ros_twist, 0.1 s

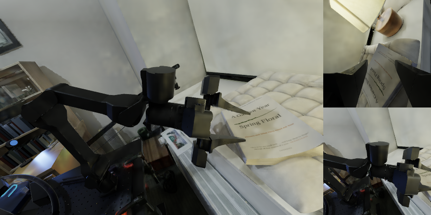R 454 -181 205, 82 -40 -41, -54 -30 -79, 51. Camera 322 -384 411, -1 91 -42, 91 -17 -38

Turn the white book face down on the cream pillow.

twist: {linear: {x: -0.042, y: 0.010, z: -0.018}, angular: {x: 0.18, y: -0.25, z: -0.13}}
gripper: {position: 0.051}
